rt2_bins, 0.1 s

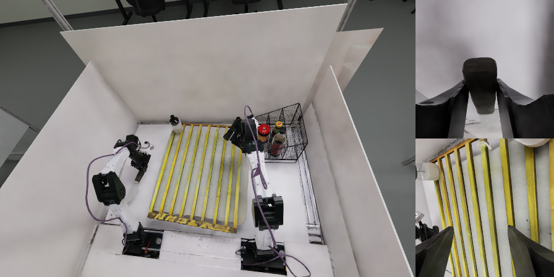R 485 -151 239, 65 40 -64, -16 -75 -64, 70. L 372 389 65, 5 -2 -100, -29 -96 1, 34. Camera -12 -196 1064, 51 17 -84, 9 -99 -14

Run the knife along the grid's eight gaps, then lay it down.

0 125 131 133 141 131 127 70 128 120 136 127 119 119 255
